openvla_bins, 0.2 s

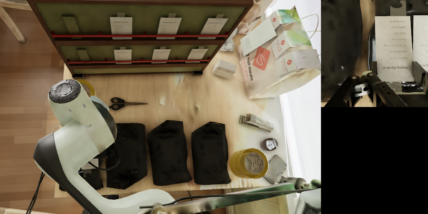R -247 129 790, -12 48 87, -99 3 -16, 56. Camera 899, 13 -26 -96

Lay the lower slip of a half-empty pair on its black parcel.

127 128 128 127 126 129 126
